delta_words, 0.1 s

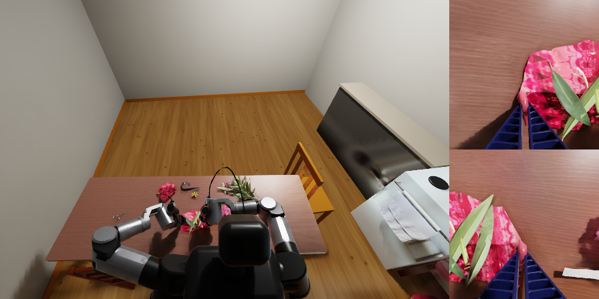R -74 1148 434, -19 94 28, 97 14 20, 9. L -253 1151 400, 9 97 23, 97 -14 21, 9. Camera 1168, 2 74 67, 100 -2 0

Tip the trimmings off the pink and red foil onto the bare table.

R up 8 near 1 tipaway 1 cw 1 close 9 L right 1 up 10 near 1 tipaway 1 cw 1 tipright 1 close 9
